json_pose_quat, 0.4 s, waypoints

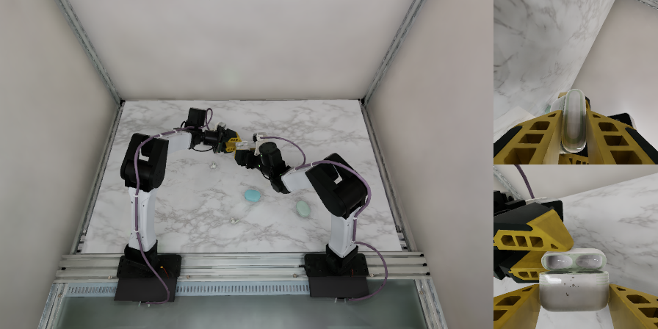R 404 -6 89, 72 56 -40, 39 -81 -42, 59. L 435 16 98, 4 -94 -34, 40 -29 87, 21. Camera -167 -6 951, 51 -1 -86, -1 -100 1
{"right": {"position": [0.404, -0.006, 0.089], "rotation": [0.295, -0.835, -0.074, -0.459], "gripper": 0.059}, "left": {"position": [0.435, 0.016, 0.098], "rotation": [0.567, 0.797, 0.179, -0.100], "gripper": 0.021}}

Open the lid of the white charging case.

{"right": {"position": [0.404, -0.006, 0.099], "rotation": [0.307, -0.733, -0.008, -0.607], "gripper": 0.054}, "left": {"position": [0.440, 0.019, 0.112], "rotation": [0.619, 0.713, 0.282, -0.170], "gripper": 0.018}}
